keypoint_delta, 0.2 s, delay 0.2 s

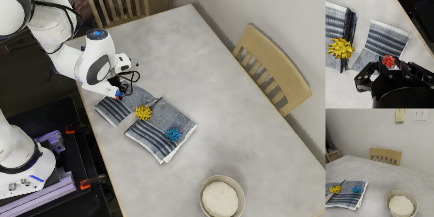R -206 898 617, 1 100 0, -94 1 35, 51. Camera 931, 0 85 52, 100 0 0

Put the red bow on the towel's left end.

R517424519495501501503501498
